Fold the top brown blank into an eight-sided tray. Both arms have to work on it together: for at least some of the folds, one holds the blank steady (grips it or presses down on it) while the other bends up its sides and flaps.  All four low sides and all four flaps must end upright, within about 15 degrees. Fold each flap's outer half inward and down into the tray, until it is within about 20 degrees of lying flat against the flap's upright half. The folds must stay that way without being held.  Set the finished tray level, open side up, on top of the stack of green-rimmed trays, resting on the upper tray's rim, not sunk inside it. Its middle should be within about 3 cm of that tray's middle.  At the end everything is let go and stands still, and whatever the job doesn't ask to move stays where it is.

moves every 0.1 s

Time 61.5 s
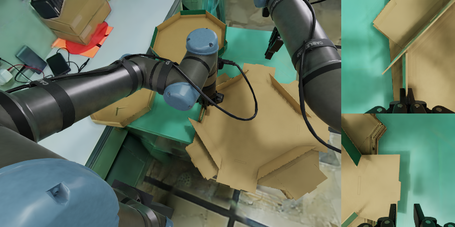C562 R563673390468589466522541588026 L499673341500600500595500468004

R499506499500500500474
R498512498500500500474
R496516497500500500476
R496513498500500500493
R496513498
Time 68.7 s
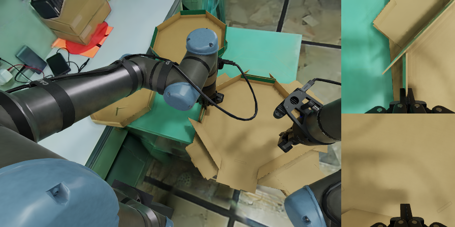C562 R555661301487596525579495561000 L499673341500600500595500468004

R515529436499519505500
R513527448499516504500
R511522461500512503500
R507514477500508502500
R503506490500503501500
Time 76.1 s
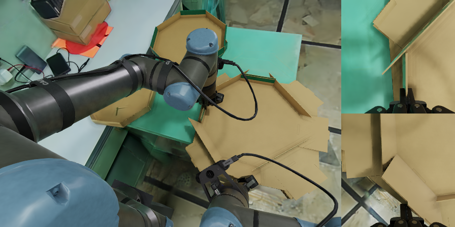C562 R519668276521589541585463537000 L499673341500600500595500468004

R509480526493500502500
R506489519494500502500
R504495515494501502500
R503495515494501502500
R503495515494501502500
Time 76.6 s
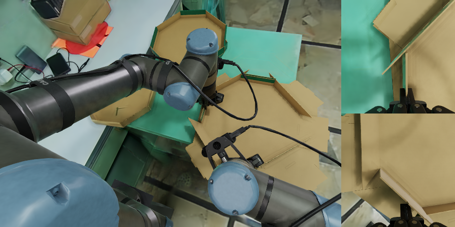C562 R522663285519593532586469540000 L499673341500600500595500468004

R502497510496500502500
R503499511496500502500
R503502512494500502500
R504503516492501503500
R504503515492501503500
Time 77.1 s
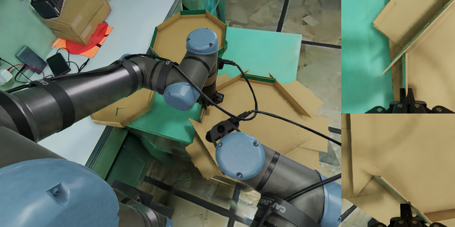C562 R524664290516596522588476542000 L499673341500600500595500468004

R503502513494500503500
R503503513494500502500
R503503514493500503500
R504504516492501503500
R504504515492501503500
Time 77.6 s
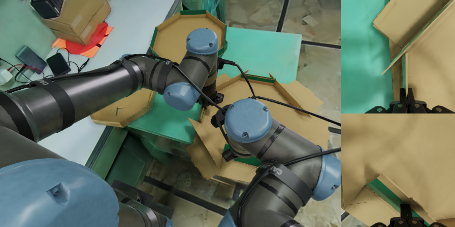C562 R526665297511599512589485543000 L499673341500600500595500468004

R504504513493501502500
R503507512493500502500
R503510510493500502500
R503513510493500503500
R503513510493501503500
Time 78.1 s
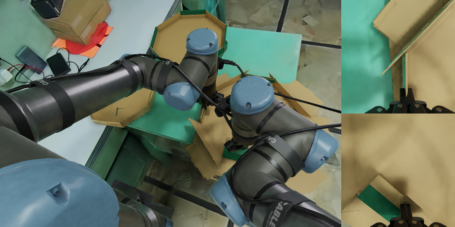C562 R528669301508600500590493544000 L499673341500600500595500468004

R501508507496500502500
R499509500495500502500
R497510494494500502500
R497515492491501503500
R496512493492501502500
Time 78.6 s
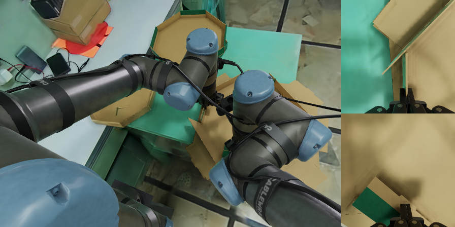C562 R528674301504599490590500543000 L499673341500600500595500468004

R496510490491501503500
R495508488490501503500
R496506489490501504500
R496503490494500502500
R496501490
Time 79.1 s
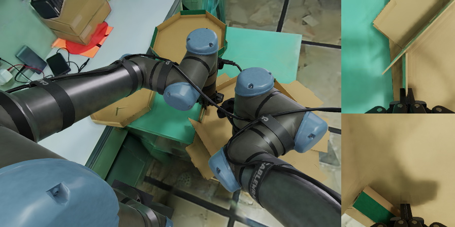C562 R526677296500598478590509542000 L499673341500600500595500468003

R497500492
R498499496
R499486500
R499473500
R499460502506500498500
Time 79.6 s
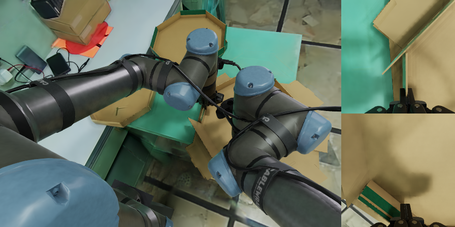C562 R526671294501598478590509542000 L499673341500600500595500468004

R500458503512499496500
R500472503510499497500
R500488501504500499500
hold
hold
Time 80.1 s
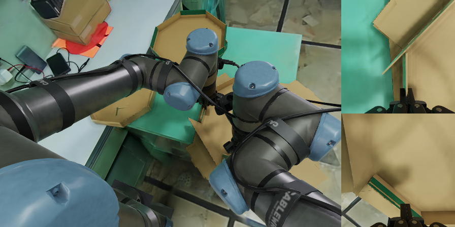C562 R526663295504599488590502543000 L499673341500600500595500468004

hold
hold
R494499500503507501500
R488498500506515501500
R484497500508521501500
R484497501508521501500
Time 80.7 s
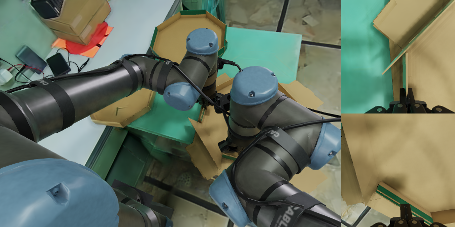C562 R521662295501600494597501526000 L499673341500600500595500468004

R484498501508521501500
R484498500508521501500
R484499500508521501500
R484499500508521502500
R484500501508521502500
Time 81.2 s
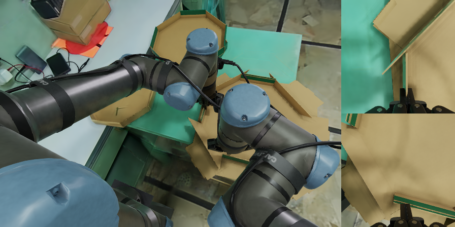C562 R514661295499600507600501493000 L499673341500600500595500468004

R484500500508521502500
R484501501507521501500
R484501500507521501500
R485502501508521501500
R485503500508521501500
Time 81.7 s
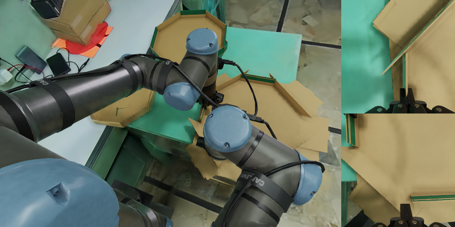C562 R507661296501598519592506461000 L499673341500600500595500468004

R490502500505513501500
R490503500505513501500
R490504500505514501500
R491504500505513501500
R492504500504512501500
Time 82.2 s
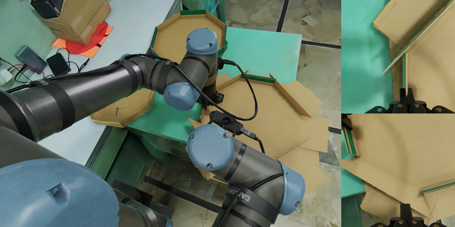C562 R502662296505596526582511443000 L499673341500600500595500468004

R491504501505512500500
R489505500505514500500
R491505501505512500500
R492505500504511501500
R493504501504510501500
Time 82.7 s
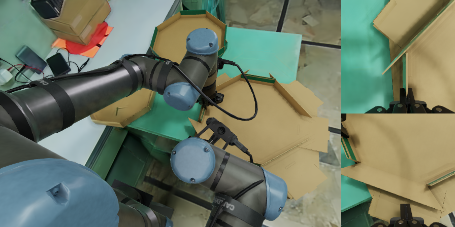C562 R498664296510594532569516430000 L499673341500600500595500468004

R494504500503509501500
R495503500502507500500
R495503500502506500500
R495502500502506500500
R496503501503506501500
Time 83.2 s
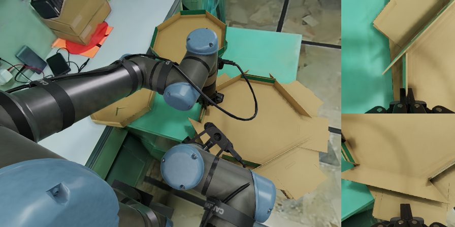C562 R496666296513593534561520423000 L499673341500600500595500468004

R496503501502506501500
R497503501502505500500
R497503500502505500500
R497502500502504500500
R498502500501503500500
